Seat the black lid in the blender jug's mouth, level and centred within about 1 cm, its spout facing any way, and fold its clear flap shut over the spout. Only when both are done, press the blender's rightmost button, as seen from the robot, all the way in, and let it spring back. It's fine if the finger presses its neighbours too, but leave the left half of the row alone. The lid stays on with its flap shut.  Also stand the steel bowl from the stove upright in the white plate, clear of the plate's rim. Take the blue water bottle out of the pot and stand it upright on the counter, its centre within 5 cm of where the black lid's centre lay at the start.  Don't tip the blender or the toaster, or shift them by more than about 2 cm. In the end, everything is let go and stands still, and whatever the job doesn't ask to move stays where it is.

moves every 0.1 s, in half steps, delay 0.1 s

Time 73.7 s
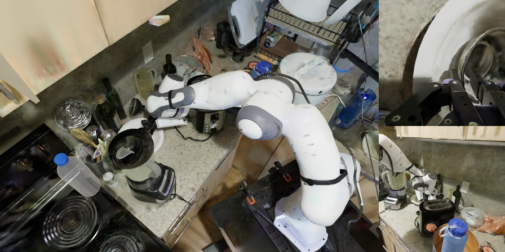C557 R450750403459588476424452455021e556633355

R505494495
R504494493
R504496493
R507498494
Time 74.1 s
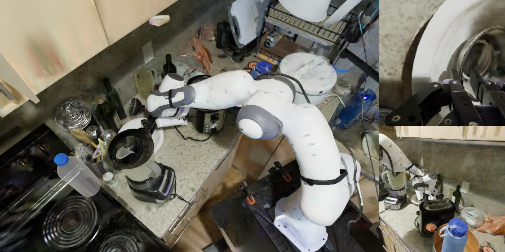C557 R449750404458588476424452456021e556632355

R507500494
R507502494
R507502496
R503500497
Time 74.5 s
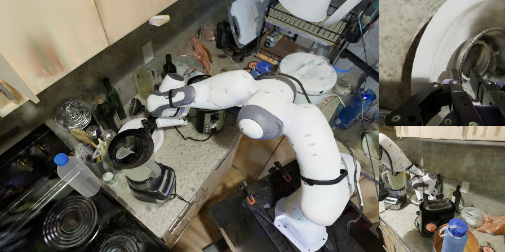C557 R450750403458588476424452456021e556632354

hold
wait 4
R510482506
R520462511
R533438514
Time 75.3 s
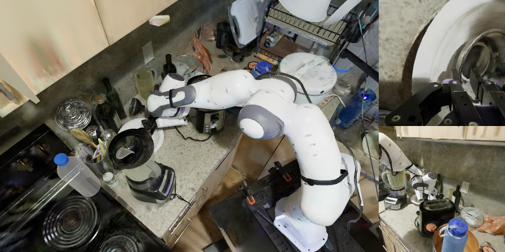C557 R450748403458588476424452456021e557630354

R544422517
R555410512500502492540
R564404507504504484540
R575386500506506478540
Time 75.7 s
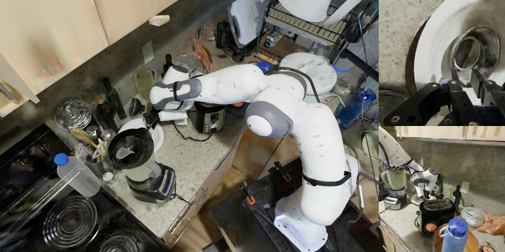C557 R455736406458588477424452455033e562623351

R584368495509510473540
R595356496509512473540
R604352500511514472536
R619362510511514472527
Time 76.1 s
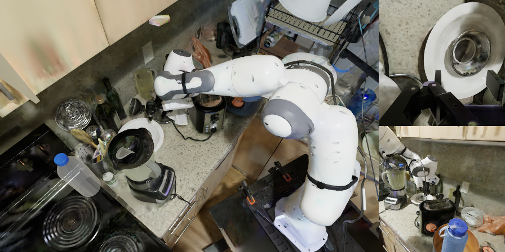C557 R465716406467593482419462456071e571613344

R633376521511514472517
R643394535509514475508
R650410545510514476500
R655426558510514476500
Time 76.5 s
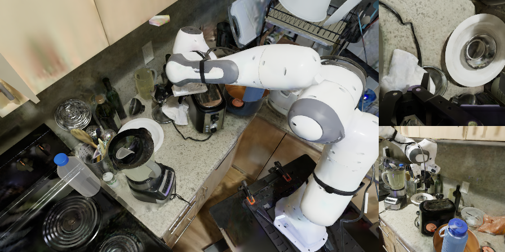C557 R484697410476596487414473458088e582604336

R658438566508514477500
R659446570509514479500
R656450575509512481500
R656452575509510481500
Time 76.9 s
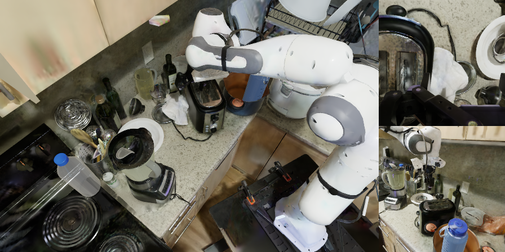C557 R507688419484598492409482462088e591600332

R656452575508506483500
R656452577508506483500
R655452579508504483500
R657452581511506478500
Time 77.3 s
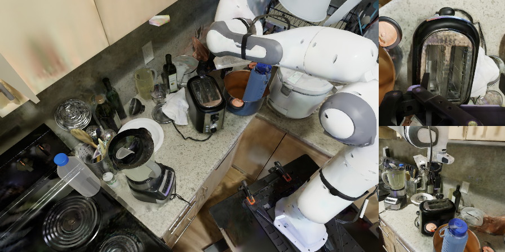C557 R530681429489599495407488465088e597598330

R656452581512506476500
R654456584509506481500
R655460586506502486500
R659468586506502490500
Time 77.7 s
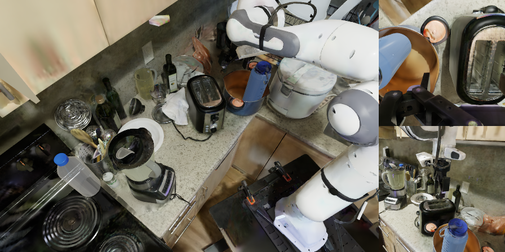C557 R552676439496600498406496468088e602597329

R663474587504500491500
R656484581504500491500
R646490578502500491500
R614496568502500491500
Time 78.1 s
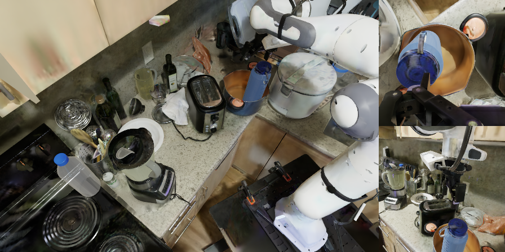C557 R576674447496600500405496468088e605597330

R588500561502498491500
R549500551500498492500
R524498541500498492500
R508496537500500492500
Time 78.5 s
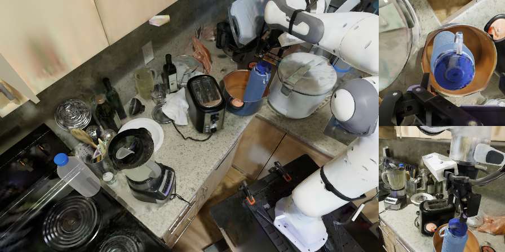C557 R587675451497600500406497467088e606598332

R505494534500500492500
R505494532500500494500
R504494530500500494500
R506492529500500494500
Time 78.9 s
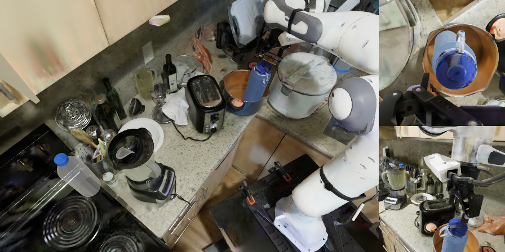C557 R586675452498600499406497467088e605598334

R505492526502500493500
R507490519
R507490509
R504492501
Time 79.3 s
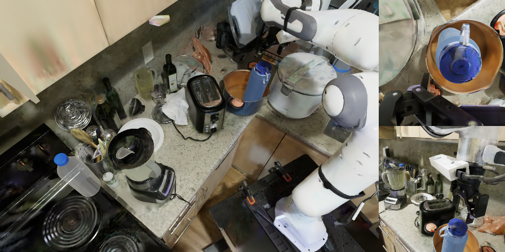C557 R587675456500600500406500467088e604599336

R501494496
R500498494
R498500494
R498500492
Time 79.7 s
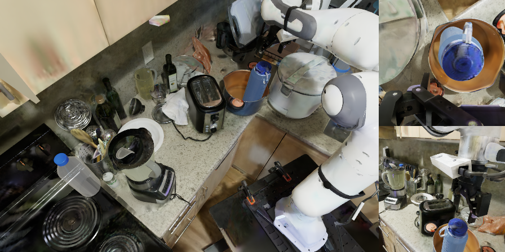C557 R587674456501600500406501467088e604599337

R498500492
R498500492
R498500494
R500500494
R500500494
R500502494
R500502494
R499502496
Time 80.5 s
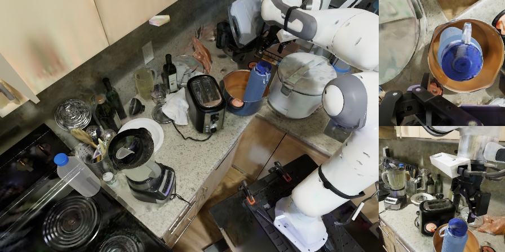C557 R587674455501600500406501467088e604599336

hold
hold
hold
hold
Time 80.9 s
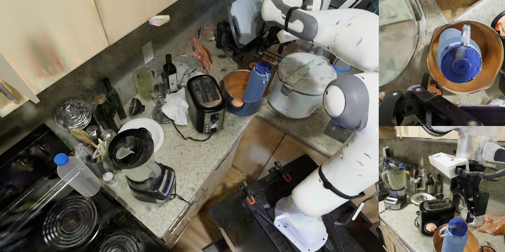C557 R587674455500600500406500467088e604599336

hold
R496522507
R491544511
R487564512
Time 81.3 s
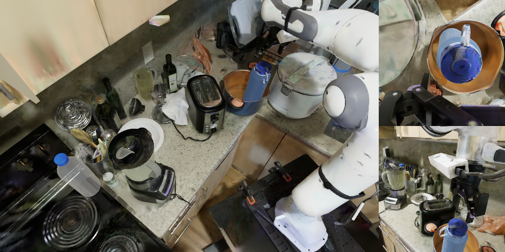C557 R587675455500600500406500467088e604599336

R485574514
R488568516
R492560515
R496548514
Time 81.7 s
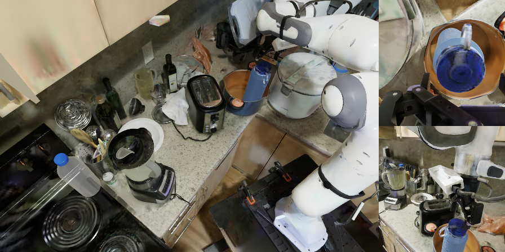C557 R585685455501600500406501467088e603599337

R497540513
R497534511
R497530511
R497528513
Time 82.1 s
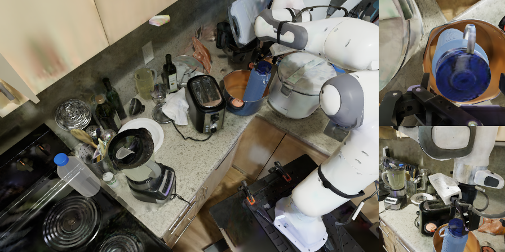C557 R585689455501600500406501467088e603600338

R497528513
R496528514
R496524514
R496518514
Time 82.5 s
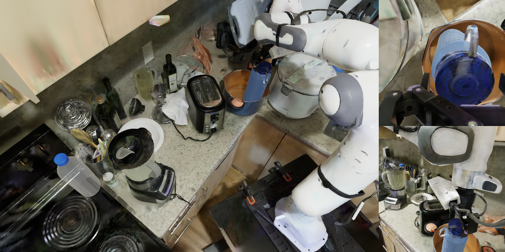C557 R585692455502600500406501467088e602600338

R496512514
R496508514499502504460
R497508513499502504460
R496508514499502504460
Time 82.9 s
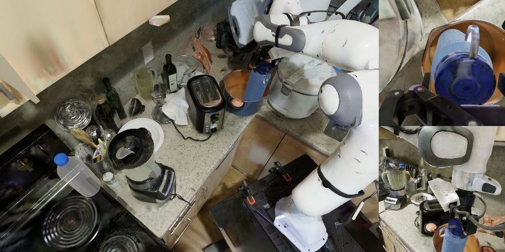C557 R585693455501600500405501467075e602600338

R497506513501500502460
R495506512501500502460
R494506510500500500460
R496506509498500501460
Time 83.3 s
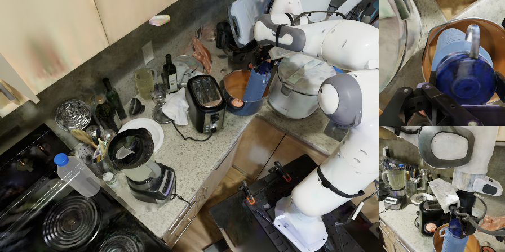C557 R585693456500600500405500468073e602600339

R496506507
R497506505
R498506501
R499506498
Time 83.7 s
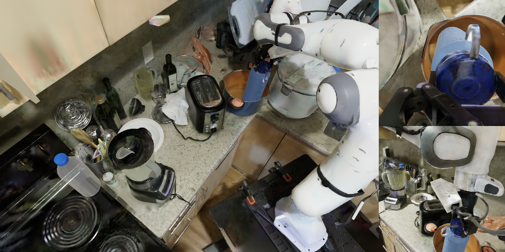C557 R585693457500600501405500468073e602601340

R501506496
R501506496
R501506496
R501506496
R501506496
R501506496
R500506494
R500506494
R500482494
R500458494
R501414496
R501372496
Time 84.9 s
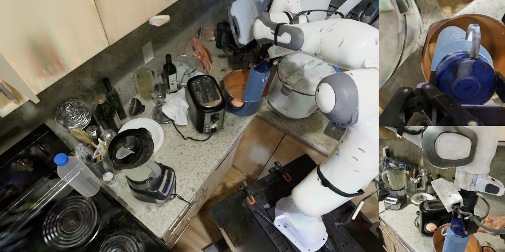C557 R585691457500600500405500468073e602601340

R503338497
R505320495
R506316490
R507316488
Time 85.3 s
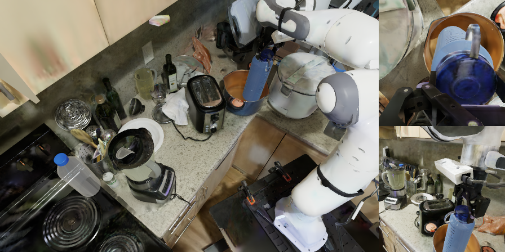C557 R584672459500600499405500468073e602601340

R501320481
R494324477
R474336459
R456348446
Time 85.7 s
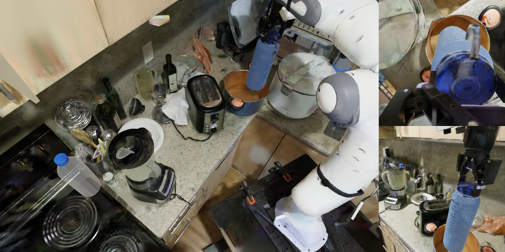C557 R583648456499600500406499467073e602601340

R427376423
R404400402
R389432379
R387452363
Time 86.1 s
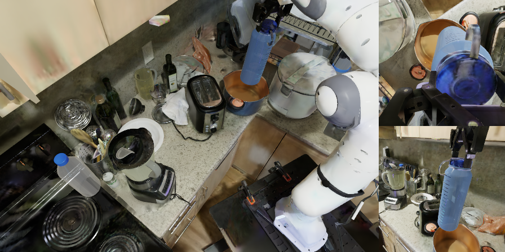C557 R568635447498600499406498466073e600600337

R393468353
R402482349503504495490
R409492345503504495490
R412496348505504495490
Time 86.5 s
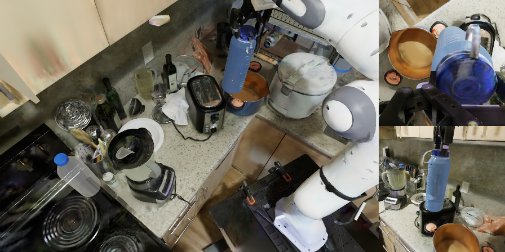C557 R546633429498600497406497466073e600598330

R414500354507504494490
R413502358507504496490
R412504363507506496490
R411506367507506496490
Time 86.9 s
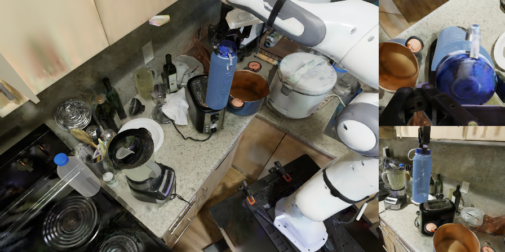C557 R527634409499600497406498465073e600596322

R412516371508506498490
R411526373508504498490
R425548388508504498490
R440562403506506498490
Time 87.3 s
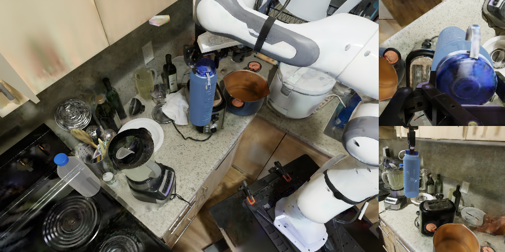C557 R509640391500600497406499465073e599596318

R465582427506506500490
R483594447506506500490
R504604463506506500490
R517608472504506501490
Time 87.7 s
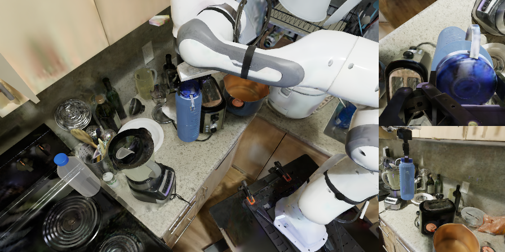C557 R500655383501600498406500466073e598596317

R528610480504504501490
R530608481505504503490
R531604483507504502490
R530598481507504502490
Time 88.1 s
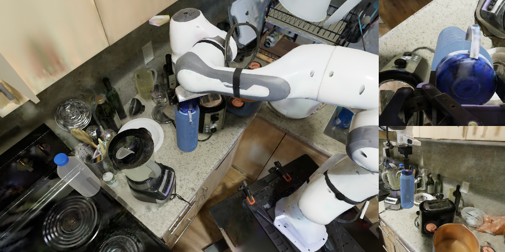C557 R499675382501600497406500466073e598596316

R528578482507502502490
R524560483505502503490
R521542486505502503490
R518534489505502503490
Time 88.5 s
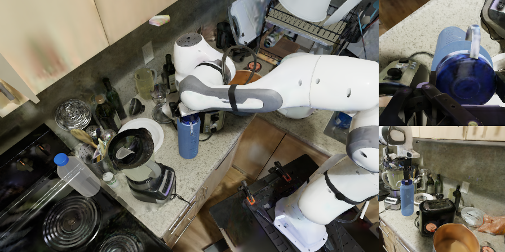C557 R501688381501600498406500467073e598596316

R516522489
R514514490
R512508492
R510504493
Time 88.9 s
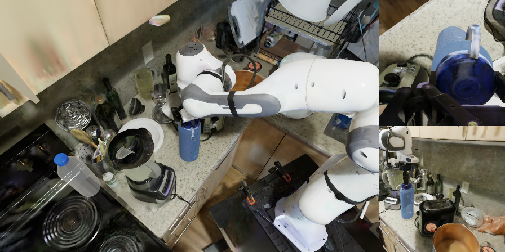C557 R502694381500600498406500467073e598596317

R509504493
R510508493
R510508491
R510506491
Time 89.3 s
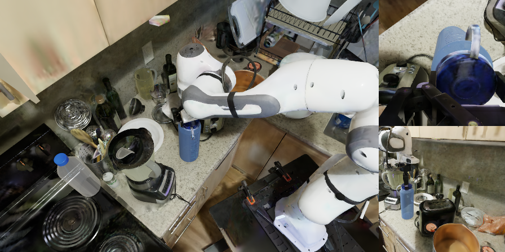C557 R502694381500600499406499467073e598596317

R510506491
R510506491
R512506490
R512506490
R512506490
R512506490
R510506491
R510506491
R510506491504502499516
R510506491504502499516
R512506490504500499516
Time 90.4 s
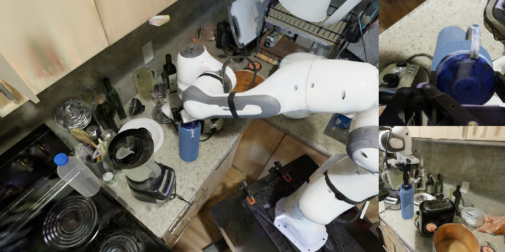C557 R501694381499600499405499467078e598596316

R512504492504500499510
R511496495
R510488499
R509486502
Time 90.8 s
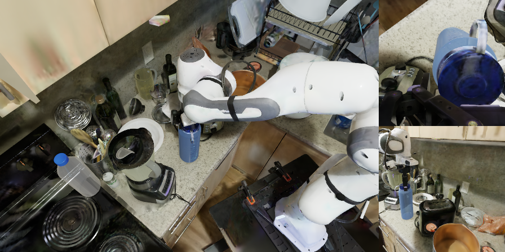C557 R502696380499600499405499468088e598596316

R509488504
R507492502
R506498500
R504502501
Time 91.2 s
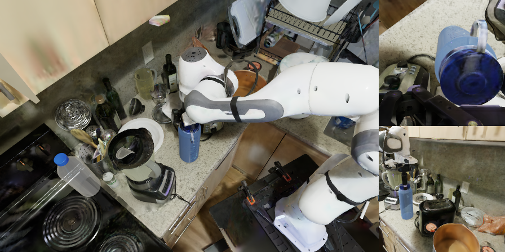C557 R503694380499600501405499467088e600596315

R501482502
R497462505
R498436507
R494414508
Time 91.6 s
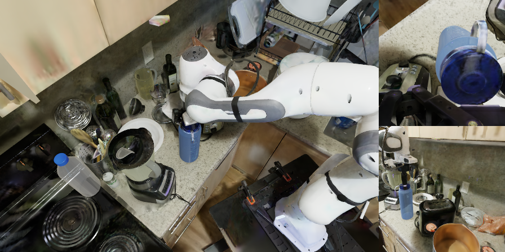C557 R503692380499600501405500468088e601595314

R507406504
R522406498
R537424492
R542442486
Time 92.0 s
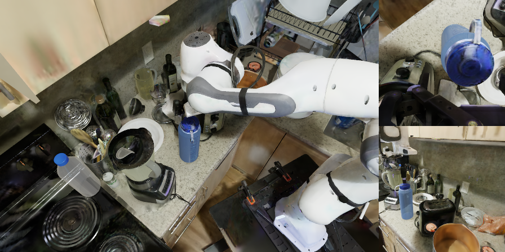C557 R506679380500600502405500469088e604595311

R539460485
R536474486496494499500
R531484485494494500500
R522492488494494500500
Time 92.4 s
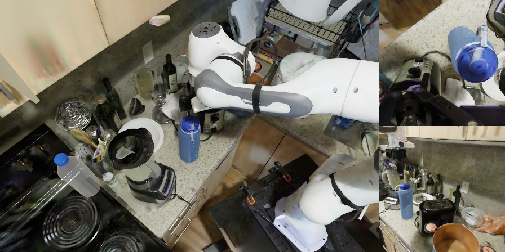C557 R512674379501600502405501470088e609595307

R516494489494494502500
R514494490494494502500
R516494489494492502500
R515492487494492502500
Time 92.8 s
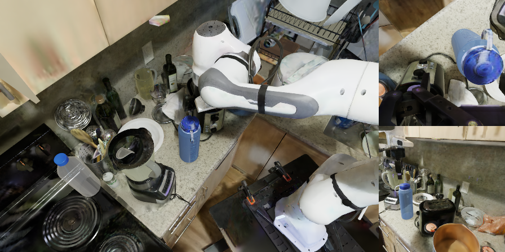C557 R514673378501600502404502471088e611595305

R515490487494494502500
R511492489495494504500
R507494490495494504500
R504496491495494504500
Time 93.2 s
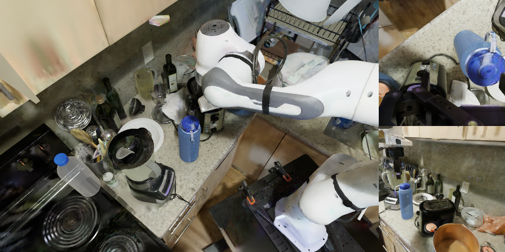C557 R517672377501600502404502471088e612595304

R500498492494492502500
R498500492494492502500
R496500493494492502500
R496500493494494502500
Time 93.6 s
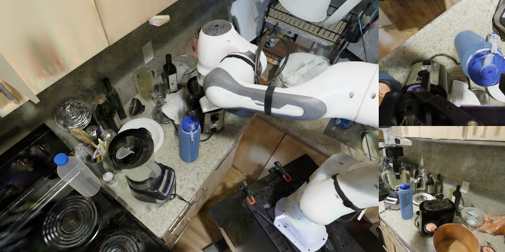C557 R517672377501600502405502470088e613596303

R495500495494496502500
R495498497
R498498501
R499498502
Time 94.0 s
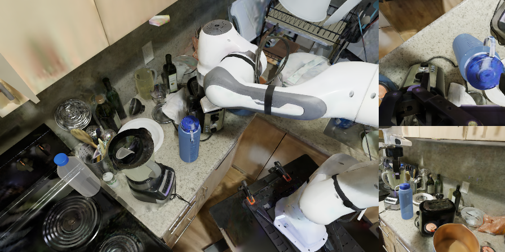C557 R517672376500600500405500468088e613596303

R497498503
R497498503
R496498501
R496498501
R496498501
R496498501
R496500501
